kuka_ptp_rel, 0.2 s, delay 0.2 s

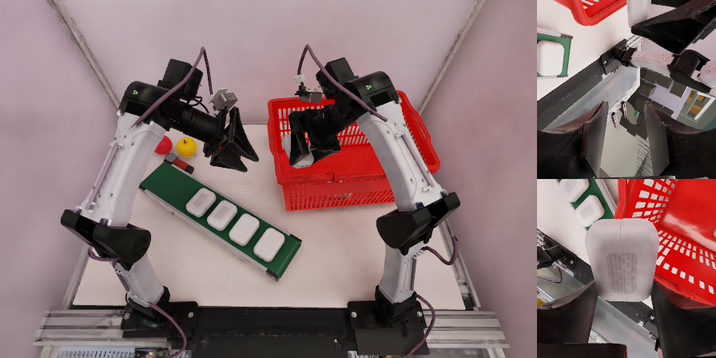R joints 26 110 136 -90 -21 10, 307 -81 309, 22 50 -84, 40 -83 -39, 60. L joints -23 102 127 -83 47 -36, 261 48 371, 5 -80 -60, -5 -60 80, 42. Camera -140 -8 872, 56 2 -83, 0 -100 -2

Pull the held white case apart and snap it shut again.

R: PTP_REL {A1 3.42, A2 -2.94, A3 -3.67, A4 1.63, A5 0.79, A6 8.15}
R: GRIP(18.2)
L: PTP_REL {A1 0.09, A2 0.08, A3 0.11, A4 -0.21, A5 0.07, A6 0.25}
L: GRIP(41.4)
